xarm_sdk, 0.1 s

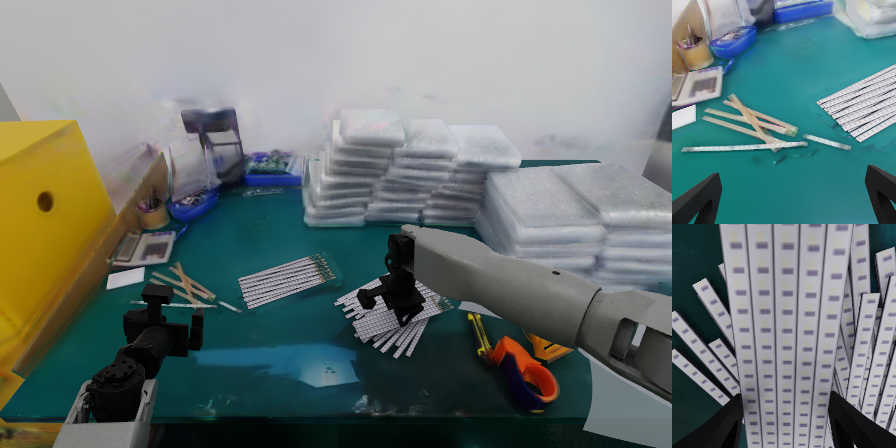R 686 -91 45, -2 0 -100, 94 35 -2, 53. L 599 379 156, 95 6 -32, 1 -99 -15, 89. Base. Camera 153 59 692, 82 0 -58, 0 -100 0
right.set_servo_cartesian([685.8, -91.1, 44.8, -178.8, -0.5, 110.4])
right.set_gripper_position(499)
left.set_servo_cartesian([598.9, 379.4, 156.3, -155.0, -69.4, -22.9])
left.set_gripper_position(842)
base.move(0.0, 0.0, 0.0)

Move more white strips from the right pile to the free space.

right.set_servo_cartesian([680.8, -80.8, 46.8, -178.8, -0.6, 117.0])
right.set_gripper_position(446)
left.set_servo_cartesian([599.0, 379.4, 156.5, -154.9, -69.4, -22.9])
left.set_gripper_position(840)
